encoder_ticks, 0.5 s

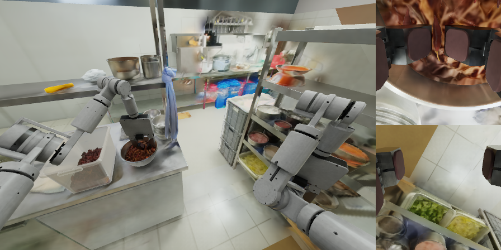R joints 153 -106 -63 -98 121 -142 -12, 360 -452 60, 1 -1 -100, 66 75 0, 101. L joints -3 79 139 42 -54 -111 -28, 670 289 56, 16 1 -99, -8 100 0, 12. Torso joints 265. Base. Camera 54 -1 683, 82 1 -58, 0 -100 -1
3794,836,1333,932,3424,438,1917,101,2012,2941,3632,2531,1434,785,1730,12,265,0,0,2048

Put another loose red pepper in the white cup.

3794,836,1333,932,3424,438,1917,101,2011,2941,3632,2534,1431,785,1730,13,265,0,0,2048
